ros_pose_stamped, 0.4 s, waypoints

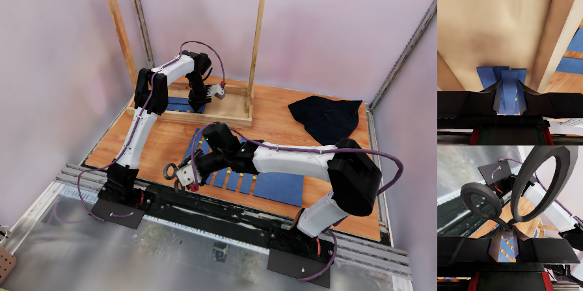R 66 99 159, -28 82 -49, 43 57 70, 26. L 484 203 37, 5 -22 -97, -99 -14 -2, 35. Camera -325 -133 810, 61 18 -77, 28 -96 0
right_pose: {position: {x: 0.0657, y: 0.0991, z: 0.1588}, orientation: {x: -0.129, y: -0.855, z: -0.447, w: 0.231}}
right_gripper: {position: 0.0257}
left_pose: {position: {x: 0.4841, y: 0.2027, z: 0.0375}, orientation: {x: 0.750, y: -0.652, z: 0.092, w: 0.068}}
left_gripper: {position: 0.0354}

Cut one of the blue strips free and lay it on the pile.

right_pose: {position: {x: 0.0657, y: 0.0991, z: 0.1587}, orientation: {x: -0.129, y: -0.855, z: -0.447, w: 0.231}}
right_gripper: {position: 0.0000}
left_pose: {position: {x: 0.4856, y: 0.2040, z: 0.0357}, orientation: {x: 0.752, y: -0.650, z: 0.090, w: 0.067}}
left_gripper: {position: 0.0195}
